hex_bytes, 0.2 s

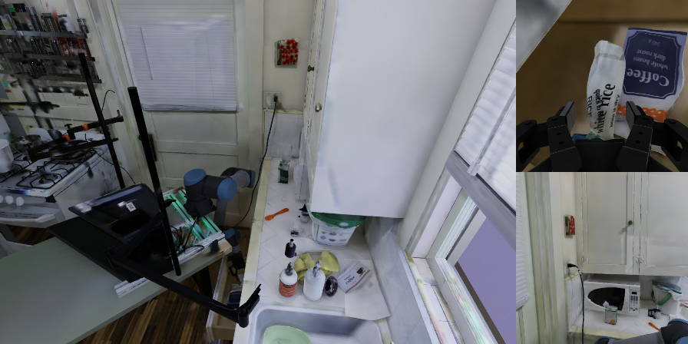R -89 1502 994, 35 67 -66, -94 24 -25, 55. Camera 1055, 0 58 81, 100 0 0

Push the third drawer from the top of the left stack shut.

8048007EE8008008005A7
